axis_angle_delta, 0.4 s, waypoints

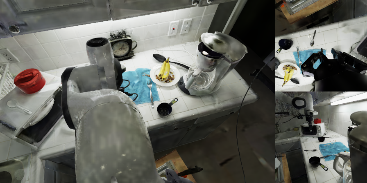R 422 -74 180, -1 3 -100, 41 91 2, 40. Camera 20 -25 817, 51 -24 -83, -46 -89 -2

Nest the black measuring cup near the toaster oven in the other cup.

position: -4.7 -16.0 -5.6; rotation: -0.06 -0.01 -1.00 30.0; gripper: 4.0
